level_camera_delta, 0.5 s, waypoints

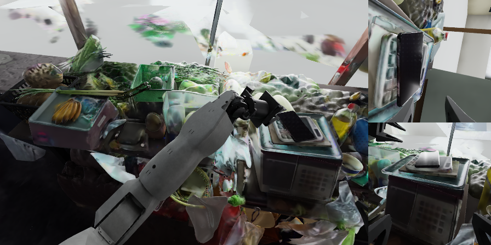R 487 466 170, -23 14 96, 97 0 23, 90. L 323 419 445, 89 38 26, 37 -92 10, 33. Base. Head 10 47. Camera 685, 0 73 69, 100 -1 0

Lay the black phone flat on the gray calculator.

R500500500500500499500 L454478490504500491501 B500500501
